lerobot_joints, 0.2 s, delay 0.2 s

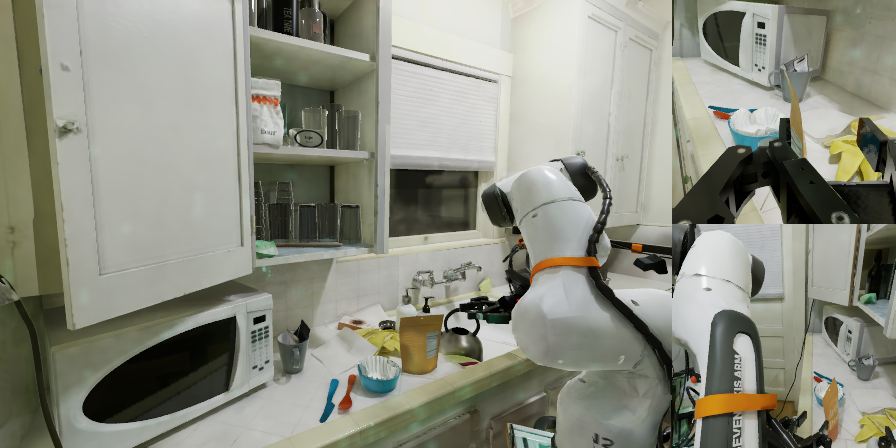R joints -68 42 -33 -109 74 61 19, 192 -459 186, 91 42 -8, 42 -90 8, 53. Camera 179 560 541, 39 -91 -10, -92 -39 0
{"j1.pos": -67.5, "j2.pos": 41.6, "j3.pos": -33.3, "j4.pos": -109.3, "j5.pos": 74.0, "j6.pos": 61.1, "j7.pos": 18.7, "grip.pos": 60}

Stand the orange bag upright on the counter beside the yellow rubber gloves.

{"j1.pos": -67.4, "j2.pos": 41.6, "j3.pos": -33.6, "j4.pos": -109.3, "j5.pos": 73.9, "j6.pos": 61.1, "j7.pos": 18.4, "grip.pos": 60}
